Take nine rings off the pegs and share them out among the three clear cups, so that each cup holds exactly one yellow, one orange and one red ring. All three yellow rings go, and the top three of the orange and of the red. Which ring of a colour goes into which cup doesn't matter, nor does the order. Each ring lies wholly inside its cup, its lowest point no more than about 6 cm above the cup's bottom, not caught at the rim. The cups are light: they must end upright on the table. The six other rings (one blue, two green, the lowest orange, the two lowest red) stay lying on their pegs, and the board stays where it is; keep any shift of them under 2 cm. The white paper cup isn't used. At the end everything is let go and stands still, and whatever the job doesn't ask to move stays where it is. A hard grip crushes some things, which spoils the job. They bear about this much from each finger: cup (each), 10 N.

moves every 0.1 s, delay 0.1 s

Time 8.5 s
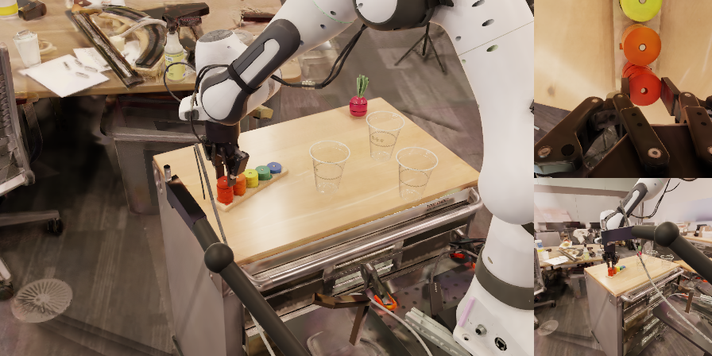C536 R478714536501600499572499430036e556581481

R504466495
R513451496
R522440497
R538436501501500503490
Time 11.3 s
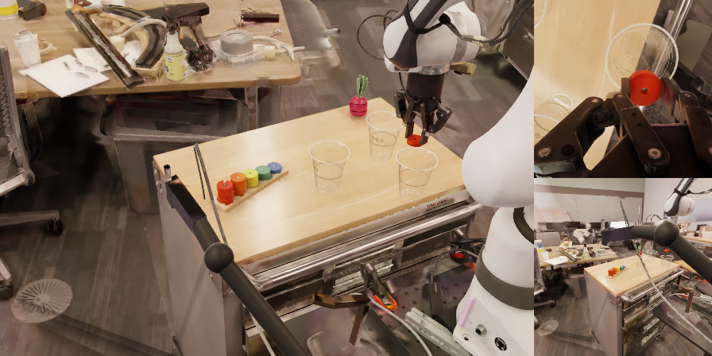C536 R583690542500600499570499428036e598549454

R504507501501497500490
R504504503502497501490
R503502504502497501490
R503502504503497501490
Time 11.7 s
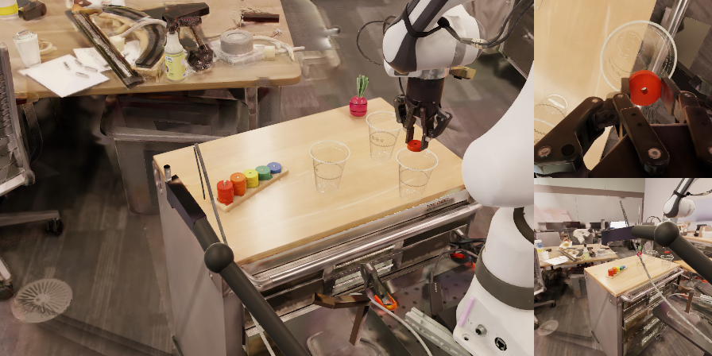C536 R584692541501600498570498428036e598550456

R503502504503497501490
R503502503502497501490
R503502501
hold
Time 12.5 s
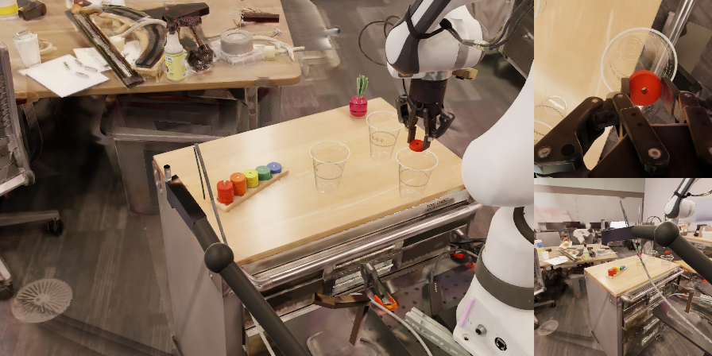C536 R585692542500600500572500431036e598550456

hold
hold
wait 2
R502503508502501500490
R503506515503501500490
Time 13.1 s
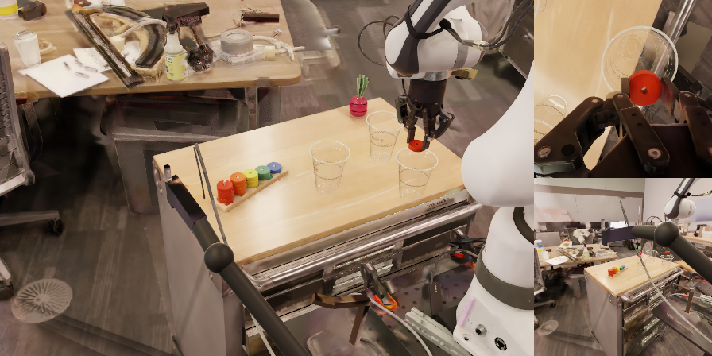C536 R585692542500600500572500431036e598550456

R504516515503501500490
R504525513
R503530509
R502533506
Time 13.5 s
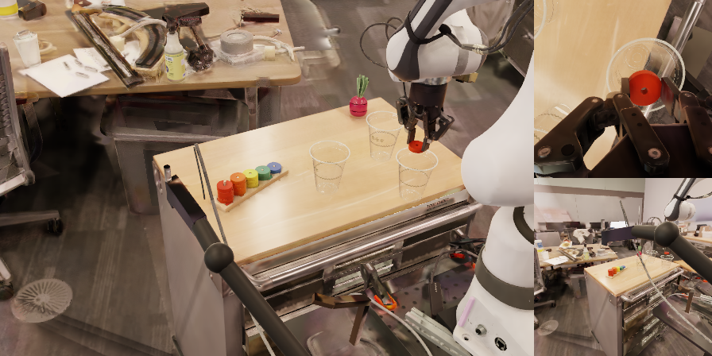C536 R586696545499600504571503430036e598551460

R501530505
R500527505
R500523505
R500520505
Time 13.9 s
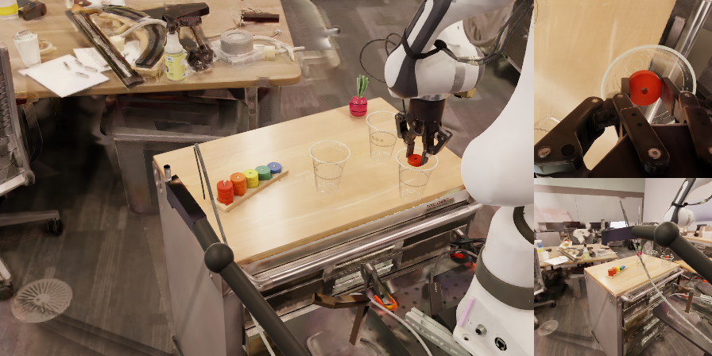C536 R586705545499600503571503430036e596554467

R499516505499499500490
R499513505
R499509506
R499507506
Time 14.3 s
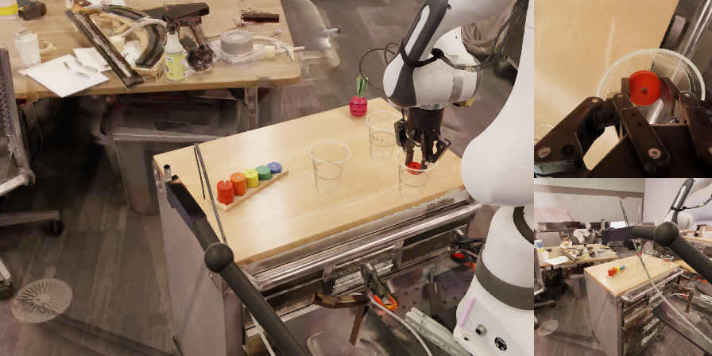C536 R586709544499600503571502430036e595556470

R500505503498499499490
R500504500497499499490
R500503501497499499514
R500502501497499499511
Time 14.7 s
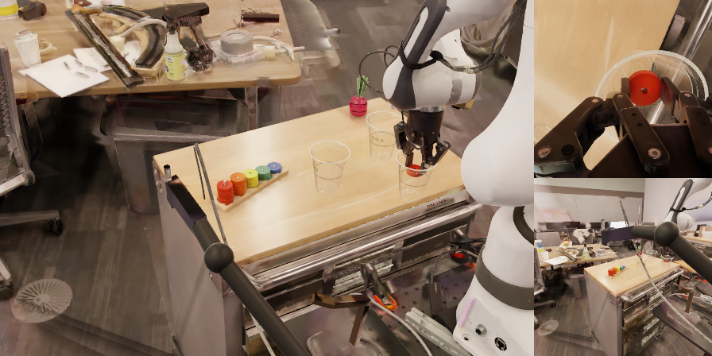C536 R586711544499600502571502430036e595557472

R501497495496498499511
R502493488494498498500
R502477487493498498500
R502461489494498498500
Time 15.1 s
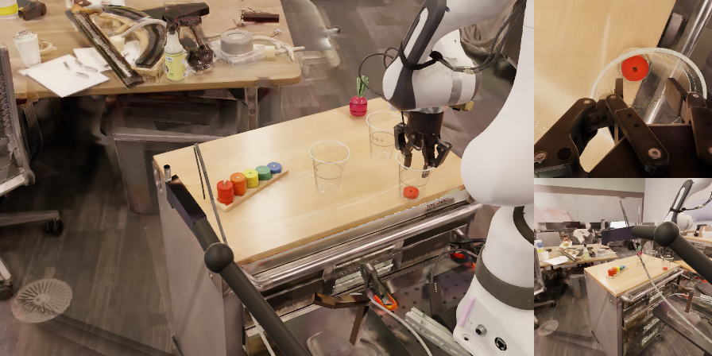C536 R587712543500600500571501430046e595557472

R500442494496498499500
R499429498
R489431499500499499517
R480437498501499499517
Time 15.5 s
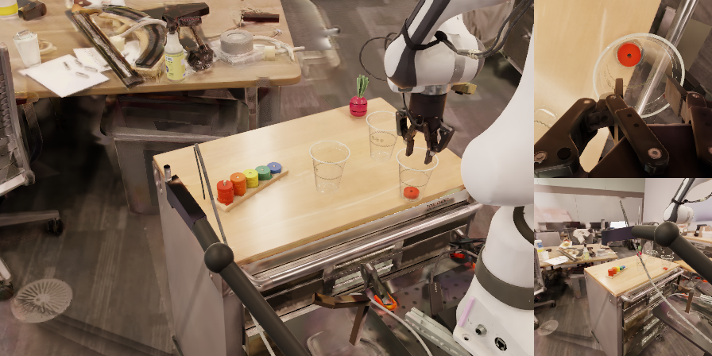C536 R586699542499600496571498430048e597552462

R461455496501500498514
R446470494500501498505
R431484493499501497500
R424492493499501497500
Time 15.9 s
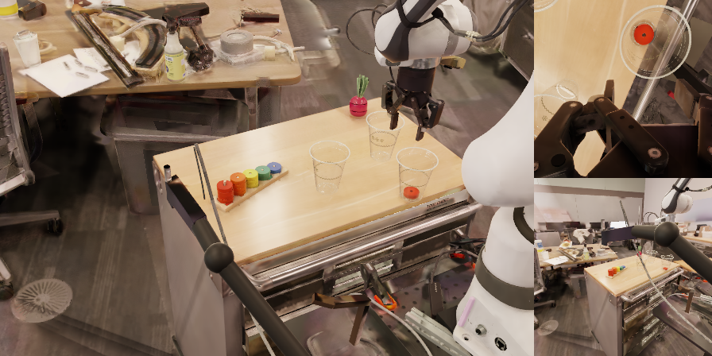C536 R574686542498600500573501431064e597549452

R421496494498501497500
R421498496498502496500
R421500499498502496500
R421501501499502496500
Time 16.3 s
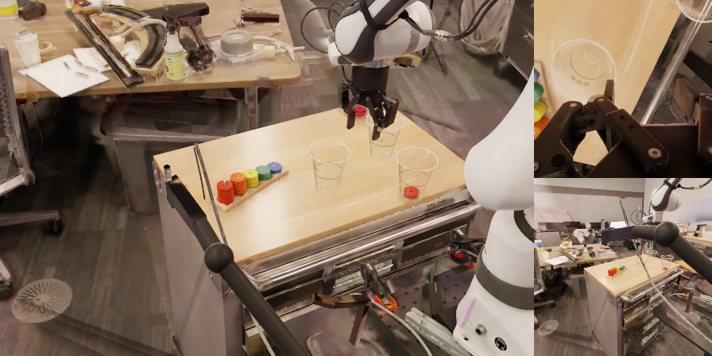C536 R550684539498600500574501432064e592550453

R418506505500502497500
R415511508501502497500
R415524507501502497500
R415536506500502497500
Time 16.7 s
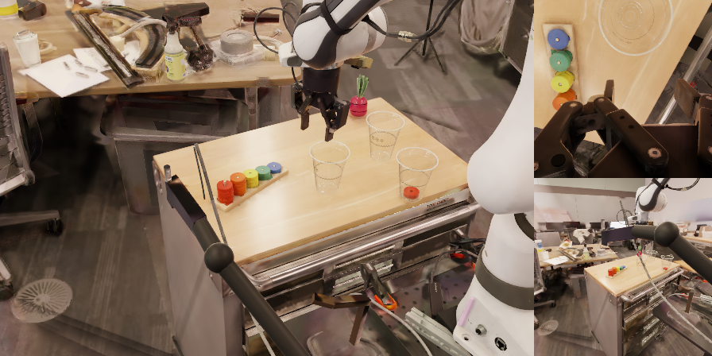C536 R524684538497600502574503433064e585553460

R417545503499502496500
R418550502499503496500
R424549503499503496500
R429547505500503496500
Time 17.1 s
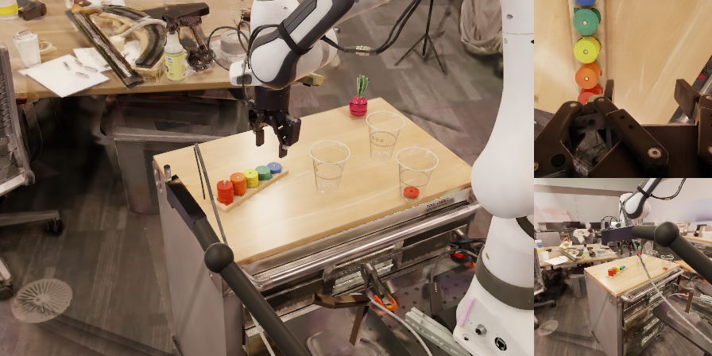C536 R500695536498600500574501433064e573562471

R437540508501503497500
R444535511502503498500
R459530512502503499500
R470527512503503499500
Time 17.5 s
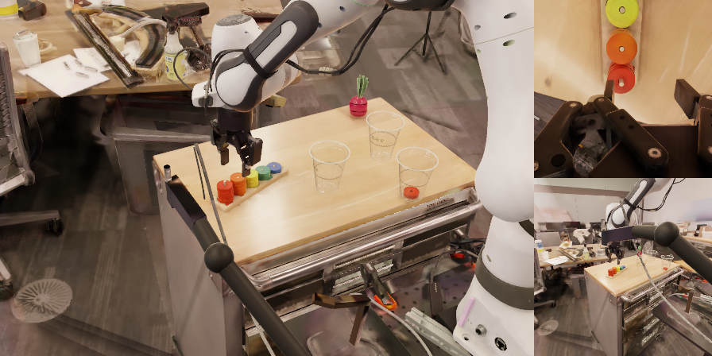C536 R483705535497600499574501433064e563573478

R483524511503503498500
R491522509503503497500
R495518507503502497500
R497516506503502497500
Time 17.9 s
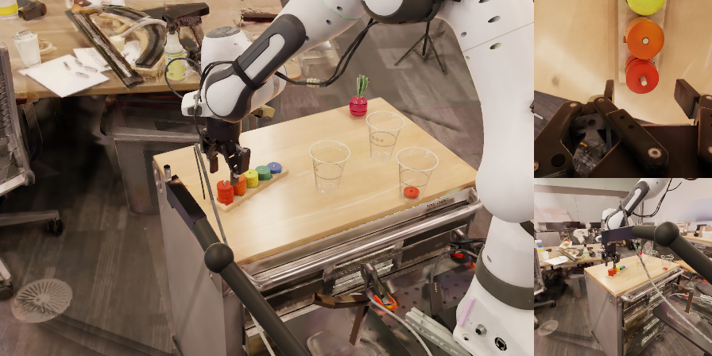C536 R477713536496600498573502432064e558580482

R500513504502502496500
R503511502502502495500
R503508503502502495500
R503506503502502495500
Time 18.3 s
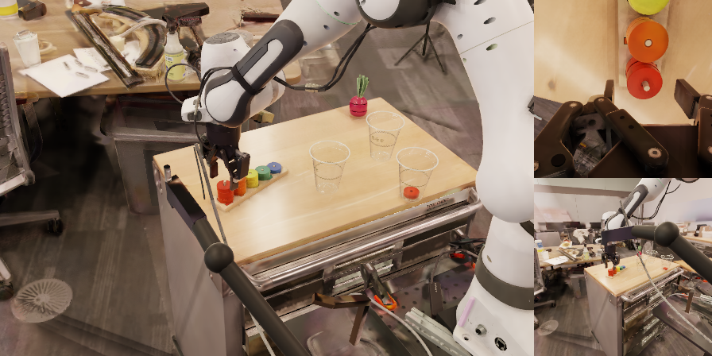C536 R476716536496600498573501431064e557582483

R502504504503502495500
R502503504503502496500
R502503504503501496500
R502503504503501496500
R502503503502501496500
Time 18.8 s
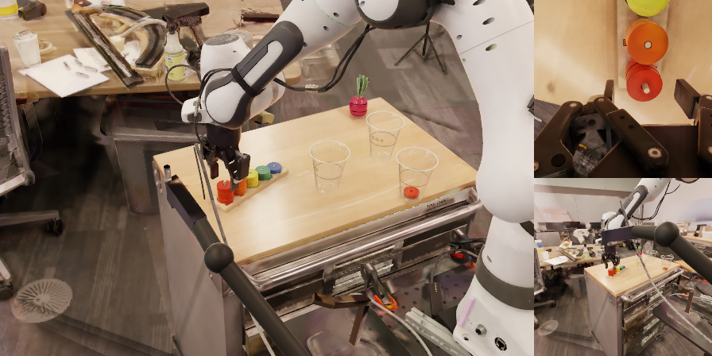C536 R477716536497600499572501431064e557582483

R501503501501501497500
R501502501
hold
hold
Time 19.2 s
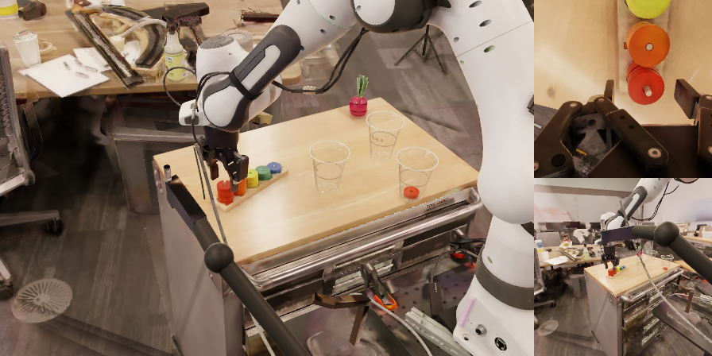C536 R477717536500600500572500430064e555583482

hold
hold
hold
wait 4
R501499498500500500464
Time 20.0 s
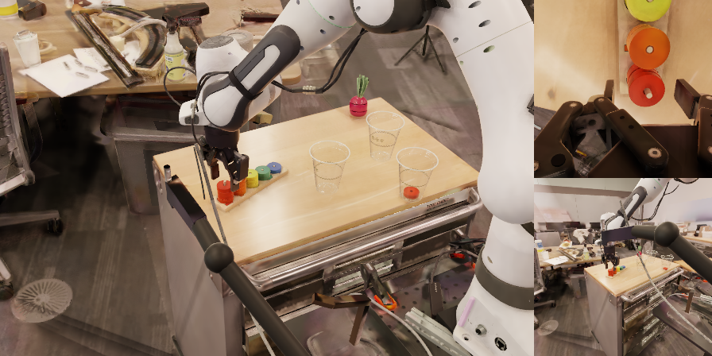C536 R477717537500600500572500430064e555583482

R501499498500500500464
R501499498500500500467
R501499498500500500477
R503499496499500499487
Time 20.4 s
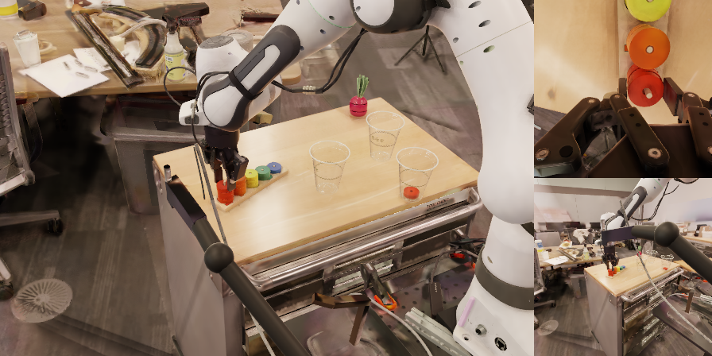C536 R477717537500600500572500430038e555583482

R505499495499500498492
R505496495499500498492
R504493496499500499492
R503489496
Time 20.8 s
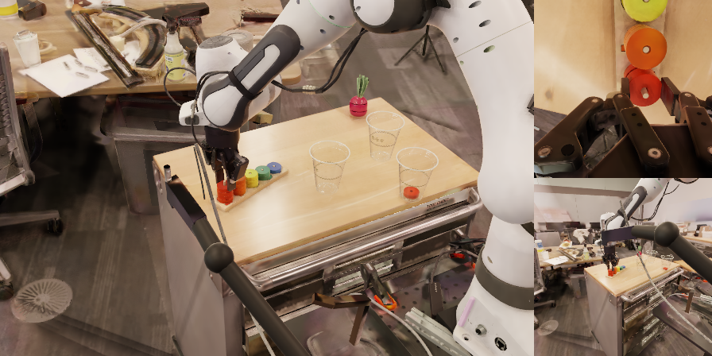C536 R478717536501600500572499430036e555583482

R503484497
R503478496499501499490
R504474496
R505464495498501500490
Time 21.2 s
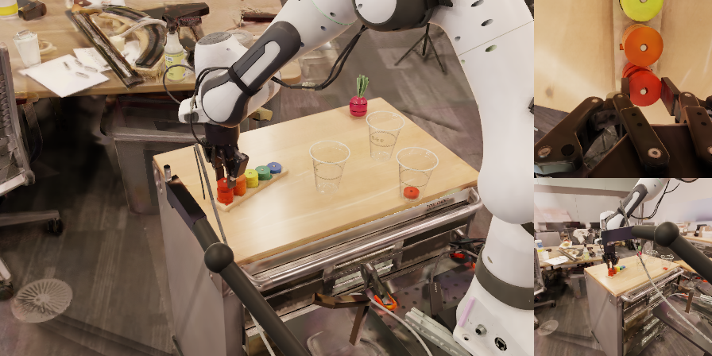C536 R478714536502600499572498430036e556581481

R505455495
R513443498497502501490
R520435502498501501490
R535437511498501503490
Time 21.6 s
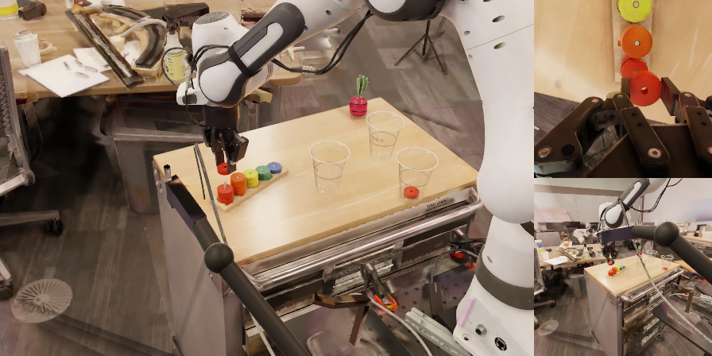C536 R479703537503600499571497430036e560576479

R546442518499499504490
R558457526500499505490
R566470530501498505490
R572484530501498504490
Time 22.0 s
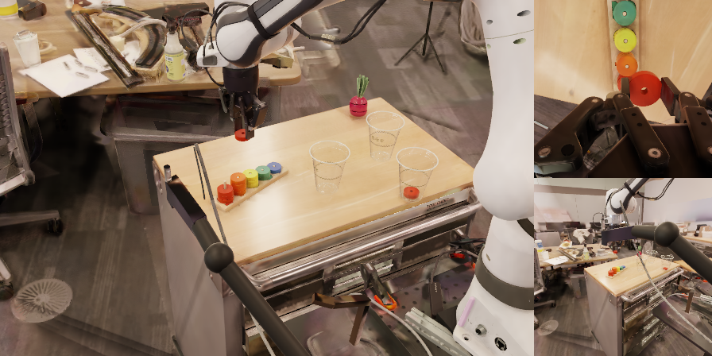C536 R488687544502600500570499428036e568568476

R574492530501497504490
R574497529500497504490
R574499528500498503490
R574499528500498503490
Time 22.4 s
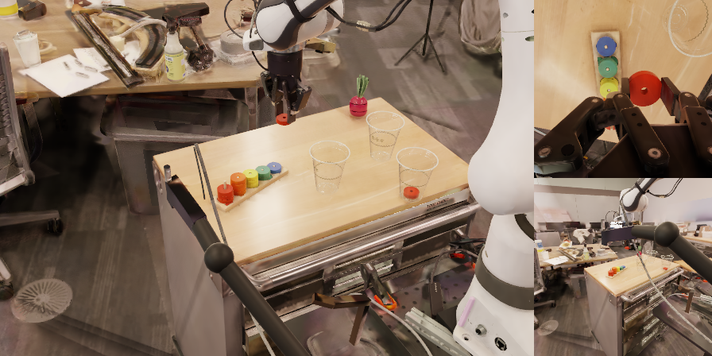C536 R514684557502600500570499429036e578562475

R573498528500498503490
R571498528500497503490
R571497528500497504490
R569497528500498504490
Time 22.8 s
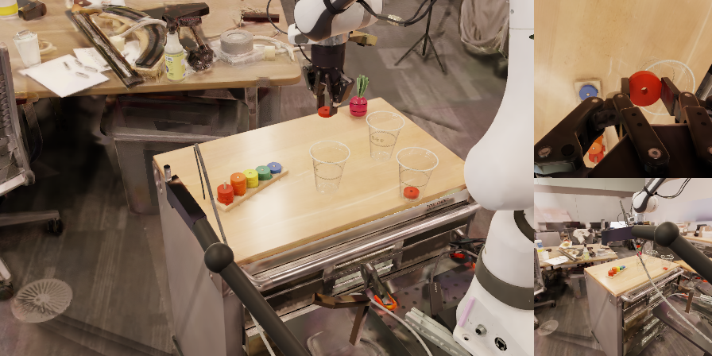C536 R535685566503600499570497428036e584561476

R569497528500498504490
R562497527501498503490
R555496527501497503490
R541497529503497504490
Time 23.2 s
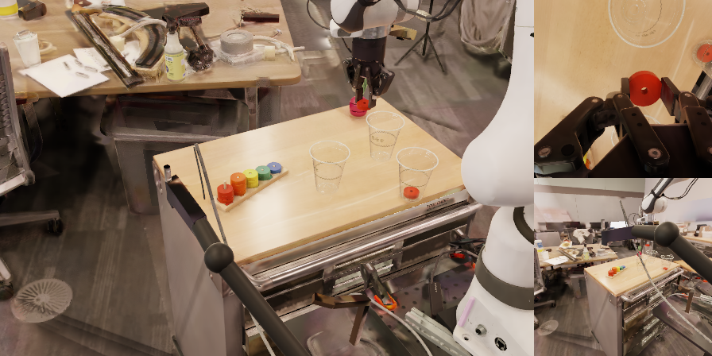C536 R561685575503600498570496428036e591561478

R530498532505497504490
R518507528505497504490
R509518523504497504490
R502524516502497504490
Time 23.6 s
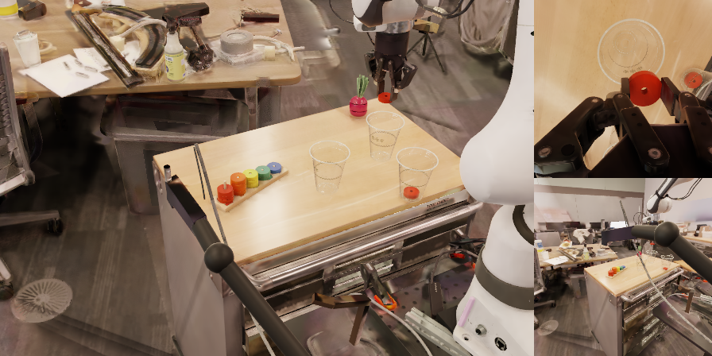C536 R573684581503600500570498429036e594562480

R498525512501497503490
R498521508500498503490
R498515505500498503490
R498508506500498503490
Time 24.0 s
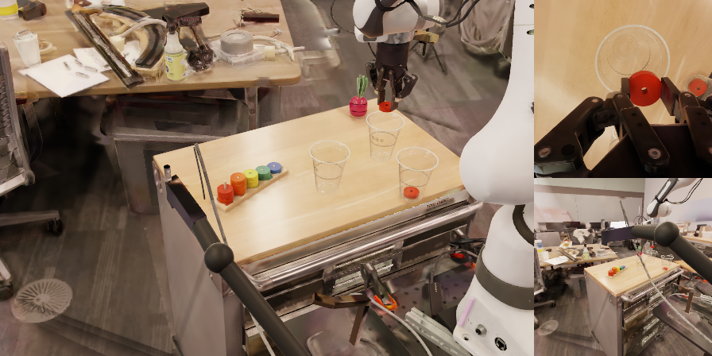C536 R574691582502600499571498429036e594564483

R498504507501498503490
R498501508502498503490
R498500508502498503490
R498500508502498503490
R498500508502498503490
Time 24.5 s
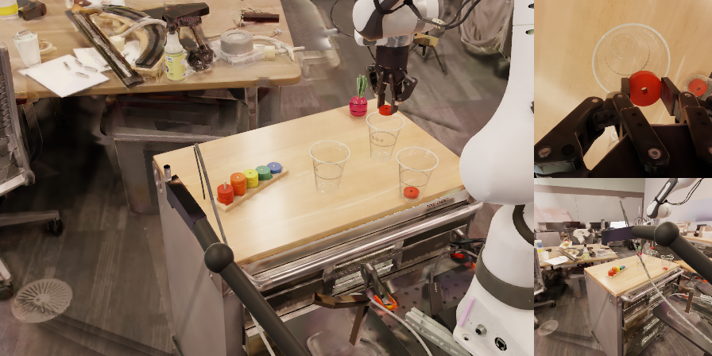C536 R574692581502600498571497429036e594565484

R499501507502499503490
R499502506
R500502503
R500502502
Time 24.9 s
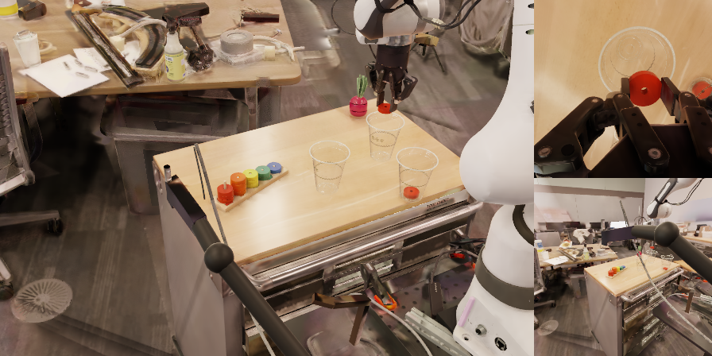C536 R573692583500600500572500430036e594565484

hold
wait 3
R501502506
R502506513502500500490
R503516514
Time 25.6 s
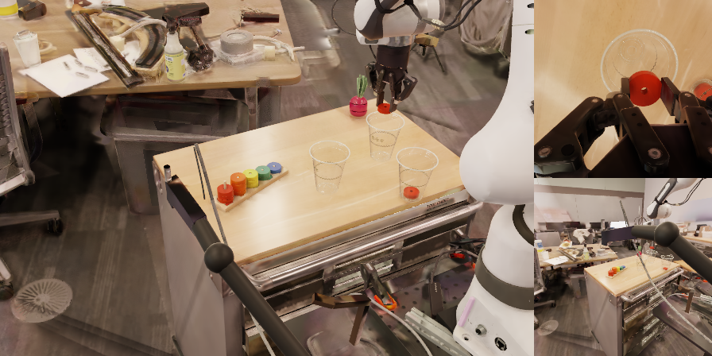C536 R573693584500600501572501430036e594566485

R503525512
R503531507
R502532504
R501529502
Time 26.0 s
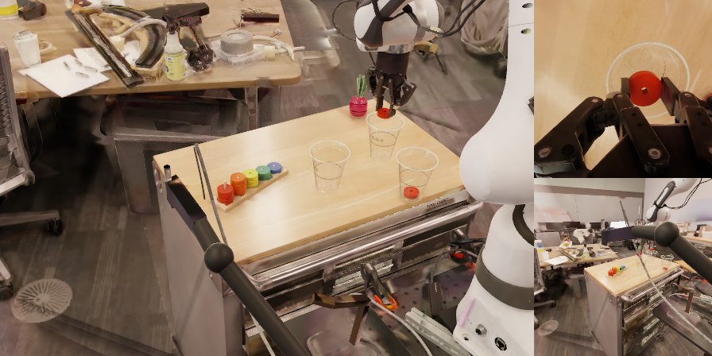C536 R574698587499600502571502430036e594568488

R501525501
R501521501
R501517501
R501514501
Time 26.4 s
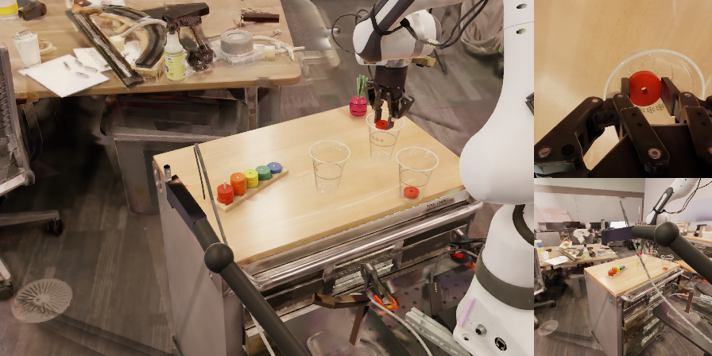C536 R574707587499600502571502430036e593573492

R501511501
R502508501
R502506500
R502504498499499498490
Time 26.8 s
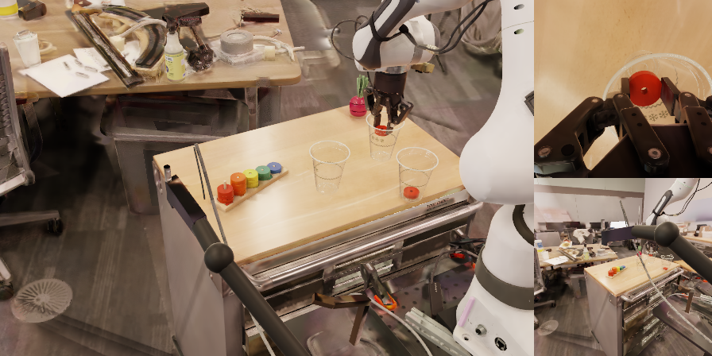C536 R574711587498600502571502430036e593574494

R503503495498499498490
R503502496498499498514
R503501496498499498511
R503500497498499498511
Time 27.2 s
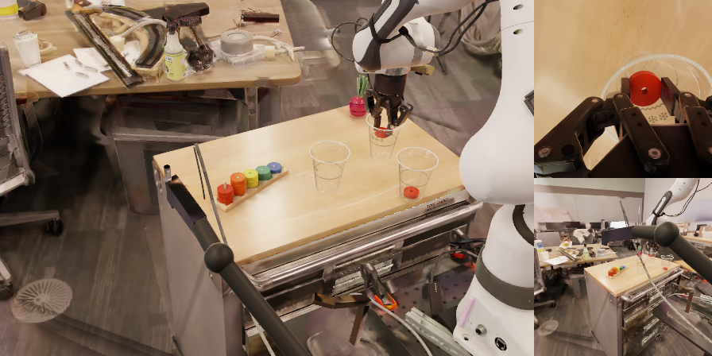C536 R574712586498600501571502430040e593575494

R502499497
R502499497
R503499497
R502499497
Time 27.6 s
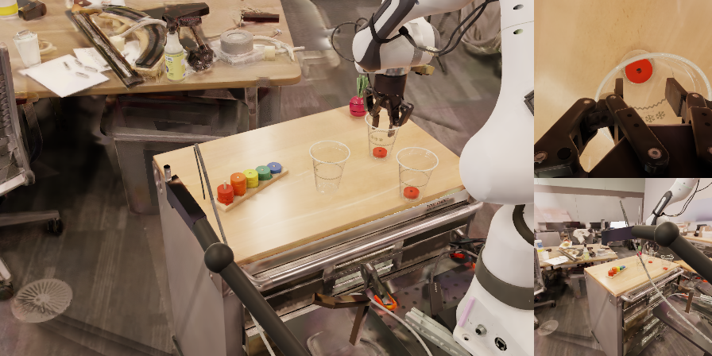C536 R574712586499600501571502430046e593575494

R502500498
hold
hold
hold
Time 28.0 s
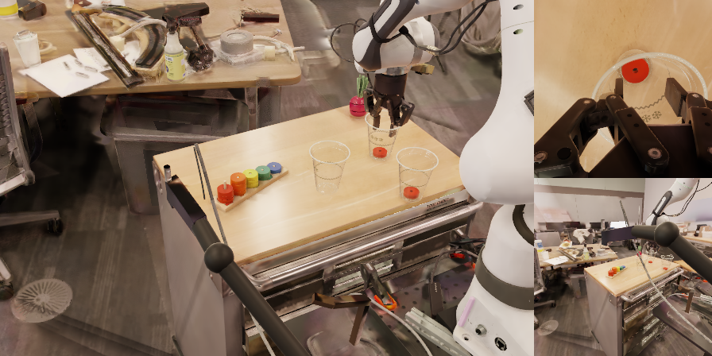C536 R574712586500600500572500431046e593575494

R501496494499501500500
R502492488497501499500
R502476487497501500500
R501460489497502500500
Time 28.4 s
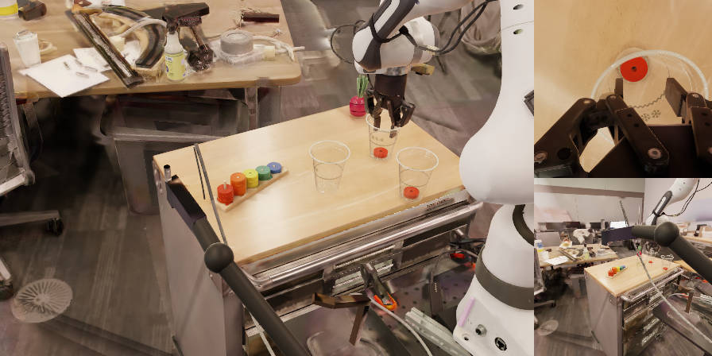C536 R575712584501600498572498431046e593574494

R499442492
R497431494500501501500
R487434491501501501517
R478442486502501501517
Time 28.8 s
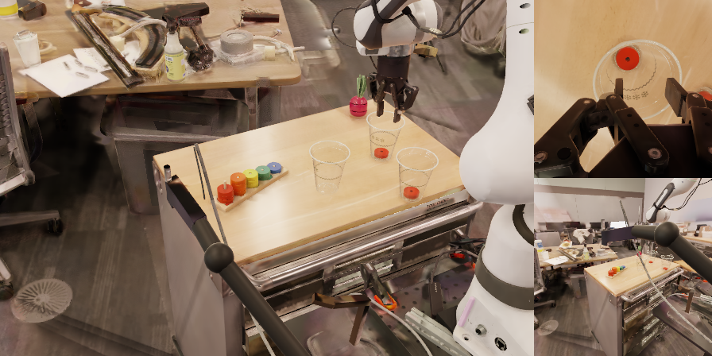C536 R575698584502600496572496431048e593569489

R461458481503501502514
R447472476504501502505
R435486466503501501500
R428494458502502501500
